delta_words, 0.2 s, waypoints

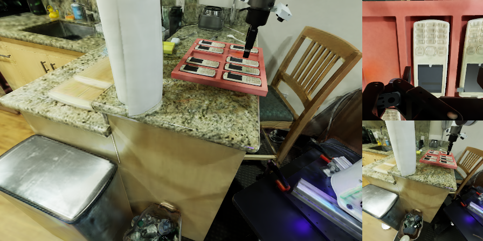R 283 271 735, 0 100 3, -32 3 -95, 88. Camera 335, 4 66 75, 100 -6 0

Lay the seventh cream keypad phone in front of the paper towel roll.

R right 3 down 29 away 19 tipnear 2 ccw 2 close 1
